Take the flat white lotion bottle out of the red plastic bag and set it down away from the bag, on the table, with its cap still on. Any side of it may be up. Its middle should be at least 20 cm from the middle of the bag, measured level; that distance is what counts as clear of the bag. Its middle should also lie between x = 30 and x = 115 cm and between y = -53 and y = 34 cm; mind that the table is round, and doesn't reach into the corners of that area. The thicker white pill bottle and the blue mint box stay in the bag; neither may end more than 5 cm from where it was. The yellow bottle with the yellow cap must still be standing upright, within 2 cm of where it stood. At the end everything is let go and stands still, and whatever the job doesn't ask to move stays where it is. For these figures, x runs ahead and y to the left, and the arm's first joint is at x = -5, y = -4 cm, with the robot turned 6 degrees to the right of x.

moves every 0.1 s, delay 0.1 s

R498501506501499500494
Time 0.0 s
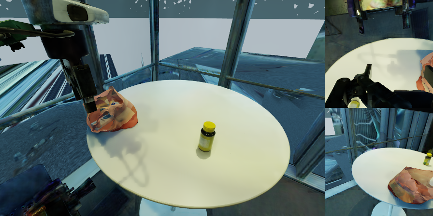C532 R454551327504600494434507575087e381454238

R496502511502498500494
R490505528506495500488
R484508544510493500493
R477514562514490501488
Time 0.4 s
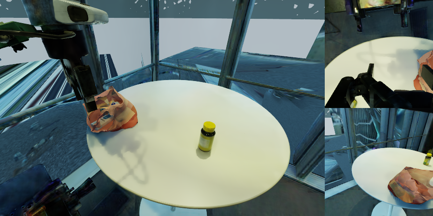C532 R452551331504600497433505574077e382454239

R472520573516488501494
R471525578517487502489
R470529580517486502494
R474530572515487502495
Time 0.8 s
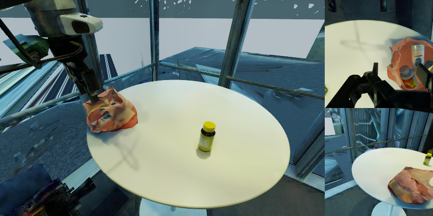C532 R444556352503599514425494565064e388451244

R478530564513489502500
R485524548510492501500
R490517537507494501500
R496508525505496501500
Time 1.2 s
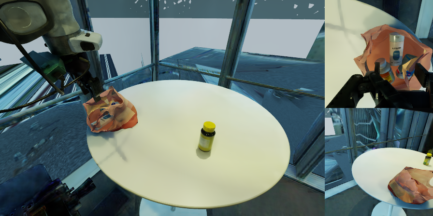C532 R437565368500597526418485556062e396449254

R498501517503497501500
R500497511
R500496509
R500496507
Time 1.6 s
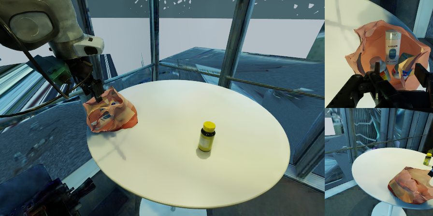C532 R436567371499596527417484554062e398448258

R499497507
R500498506
R500499504
R500500502
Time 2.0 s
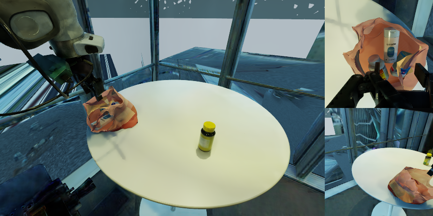C532 R436566373499596529417483553062e398448259

hold
hold
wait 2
R500506502
R499511504
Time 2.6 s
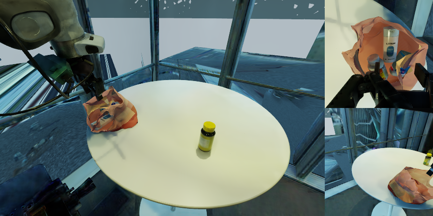C532 R436566373498596529417483553062e399448260

R497527508
R496540511
R496550512
R496556512
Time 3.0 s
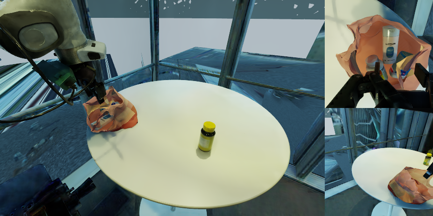C532 R436572376499595530417482553062e402449265

R497556510
R497554510
R497550511
R497547512
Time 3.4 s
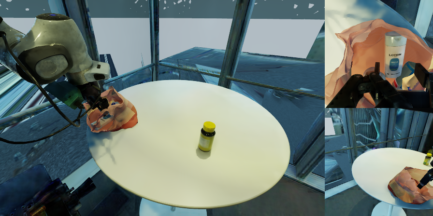C532 R435589378499596529417483553062e408451279

R496540512
R496535511
R496527510
R496522509
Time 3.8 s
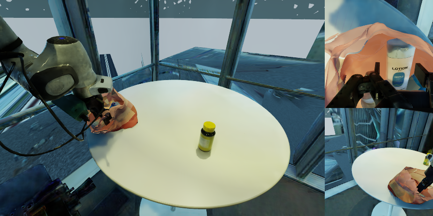C532 R434601380499596529417483553062e413455291

R497513507
R498507505
R498502504
R498500502
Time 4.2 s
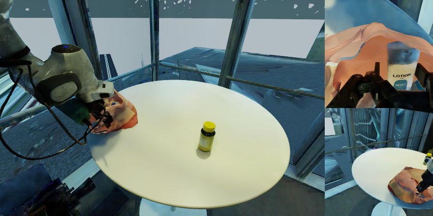C532 R434605382499596529417483553062e415458296

R498500501
R498500501
R498500501
R498500501
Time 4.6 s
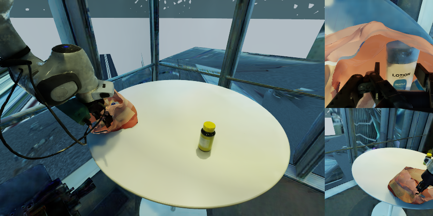C532 R434605382499596529417483553062e415458296

hold
hold
hold
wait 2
R500500499500499500460
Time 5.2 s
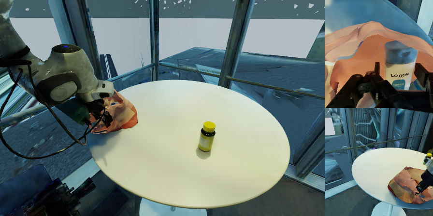C532 R433605383498596529417483553062e415458296

R501500499500498500460
R501500499500498500460
R500501497499498500460
R500501497499498500460
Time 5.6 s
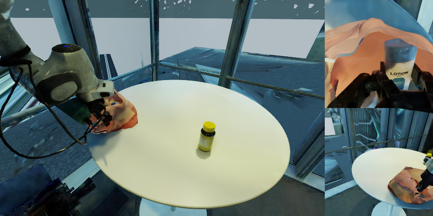C532 R434605383499596530416483551046e416458296

R500500497498497500460
R502499496498495500460
R504497495497492500490
R507494494495489499490
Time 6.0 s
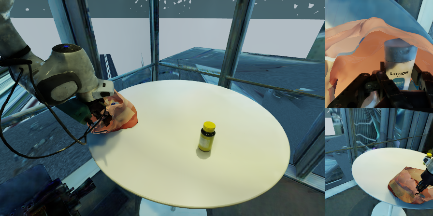C532 R434605383498596529414483549045e416458296

R509491493494486499490
R511488492492485498490
R512484492491485496490
R512477491488487495490
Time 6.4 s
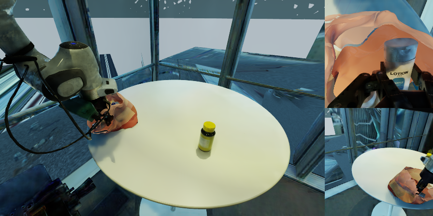C532 R435604382495597524409486538045e416458295

R512471490487489494490
R510459489487493493490
R508449489488496493490
R505436483492500494490
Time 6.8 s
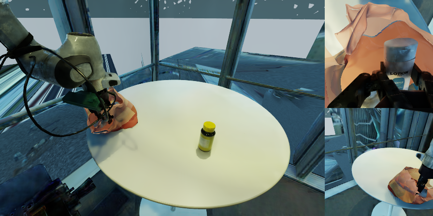C532 R437598380497599510404494527045e414455290

R502427478495503495490
R504418477503505496490
R506413478509506496490
R508418481512507498490
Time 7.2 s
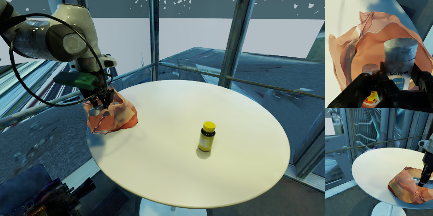C532 R438582378499600508404497527045e409451280

R507426482512507501490
R506444484510506502490
R505459487507504502490
R502476489504502501490
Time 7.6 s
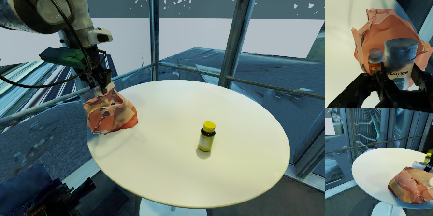C532 R441562377500598520406493533045e403448264

R500486491
R498492492
R498493492
R499492493
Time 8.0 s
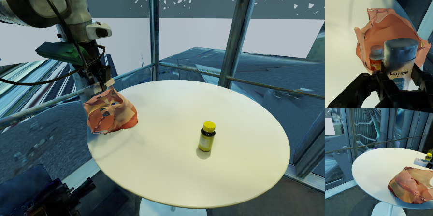C532 R441559376500598521406492533045e402448260

R499492494
R499492494
R499494495
R499496496
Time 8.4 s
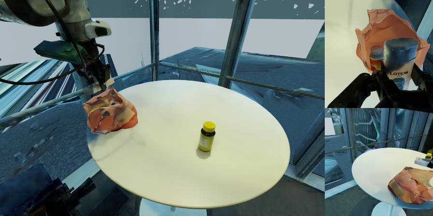C532 R441558375499598522406492534045e401448259

R499499498
hold
hold
R501501502
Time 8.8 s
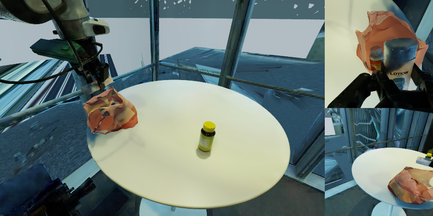C532 R441557374499597522406492534045e401448257

R501501502
R501501502
R501501502
R501501502
R501501502
R501501502
R501501502
R501501502
R501501502
R501500502
R501499502
R501499502
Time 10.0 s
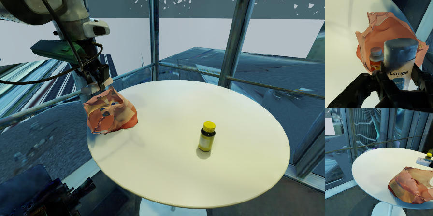C532 R441558374499598522406492534045e401448257

R501499502
hold
hold
hold
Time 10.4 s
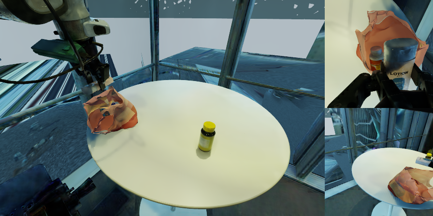C532 R441557374499598522406492534045e401448258

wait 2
R504500496
R509499493500501500490
R521498482501502501490
R531497472501502502490
R546497456502503502490
R554497444503503503490
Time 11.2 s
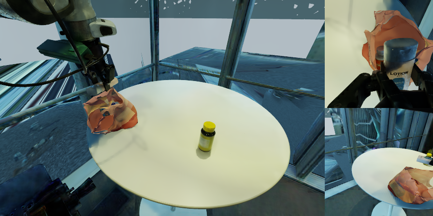C532 R448557371499597523407490536045e402448257

R557507435503504503490
R556516433504504504490
R547533439504503504490
R540546448504502503490
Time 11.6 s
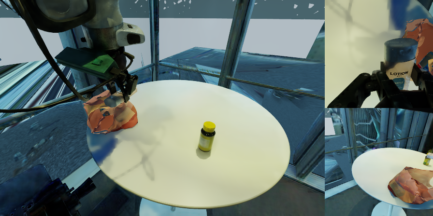C532 R468560354497597526410486541045e404449253

R530561462503501501490
R524571473
R515575484
R508574492
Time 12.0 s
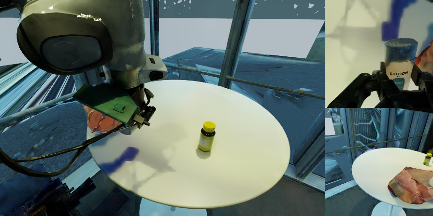C532 R478576342494595530411481542045e409449258

R504567497
R502561499
R503548500
R505537501
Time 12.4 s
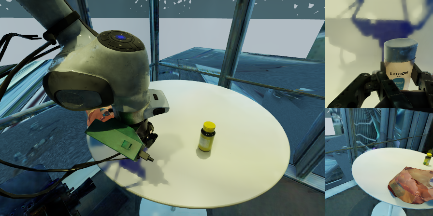C532 R479596340494595530411481542045e418451274

R505527503
R504520503
R503512502
R502506501
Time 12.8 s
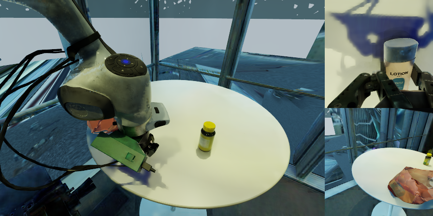C532 R479604340494596529411482542045e421454283

R502502500
hold
hold
hold
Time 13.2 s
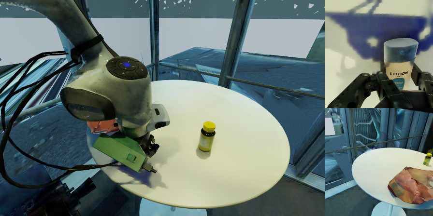C532 R480605341494596528411482542045e422455285

hold
hold
hold
hold
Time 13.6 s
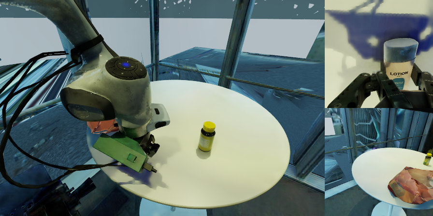C532 R480605341495596529411483541045e422455285

R499500499500501500527
R498499499500501500527
R498498499500500500527
R498498499500500501521
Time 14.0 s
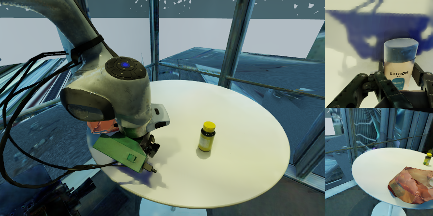C532 R480605341496596529411483542055e422455285

R498493499500500501512
R498488499
R498474499
R497461498
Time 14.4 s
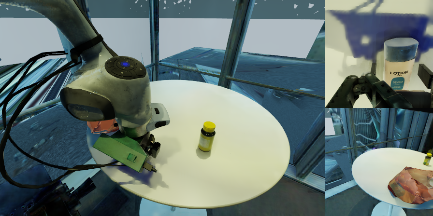C532 R481605341496596528410484541072e422455284

R494444496
R488432494501501503500
R484431491502501503500
R482435488502501503500
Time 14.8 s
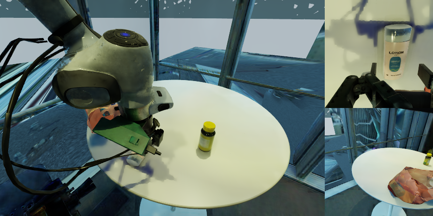C532 R483591342497596528410486541072e417451273

R483451486501502503500
R485466486499502503500
R487482488498501503500
R489493491497501503500
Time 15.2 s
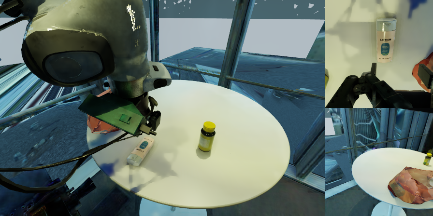C532 R481576341497595531410484541072e410449258

R491499492497501503500
R493501493497501503500
R493501493497501502500
R494500493497501502500
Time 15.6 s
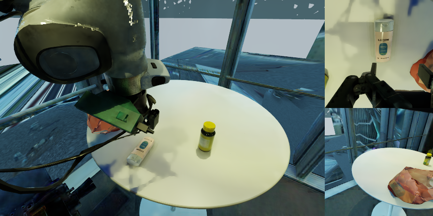C532 R480575340497595531410483541072e409449256

R495499494
R496498496
R498498498
R499499499
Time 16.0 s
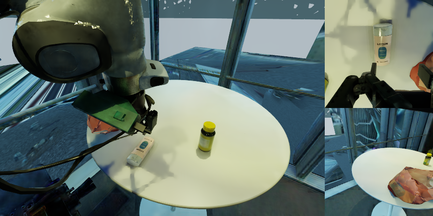C532 R479576339495596529411483542072e408449255

hold
hold
hold
hold
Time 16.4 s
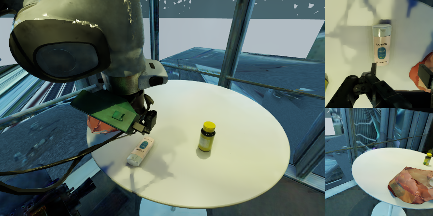C532 R478575339495596529411483542072e408449254

hold
hold
hold
hold
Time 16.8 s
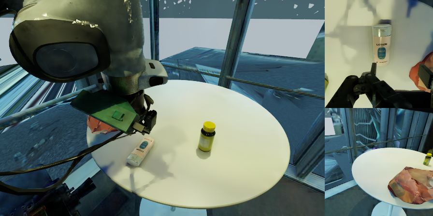C532 R478575338495596529411483542072e408449254

hold
hold
hold
hold
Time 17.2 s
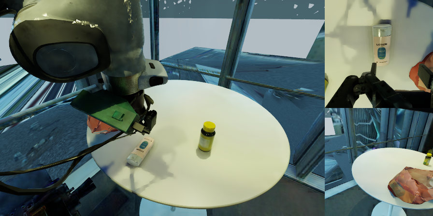C532 R478575338495596529411483542072e408449254

hold
hold
hold
hold
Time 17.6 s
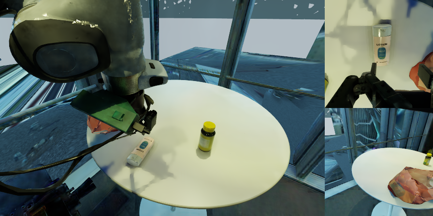C532 R478575338495596529411483542072e408449254

done
